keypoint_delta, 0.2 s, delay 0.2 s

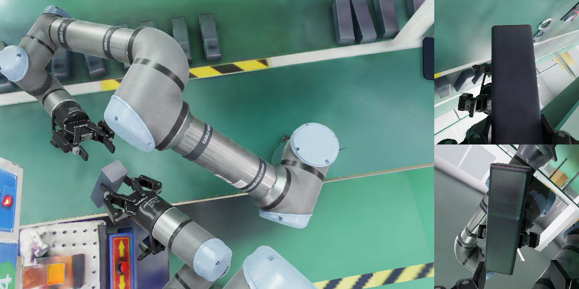R -288 831 222, 66 -20 -72, 66 61 43, 71. L -242 810 145, -78 28 56, -61 -52 -59, 50. Camera 1045, 0 96 28, 100 0 0

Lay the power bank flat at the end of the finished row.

R501499500500502500496495496 L503485518548509562502473505
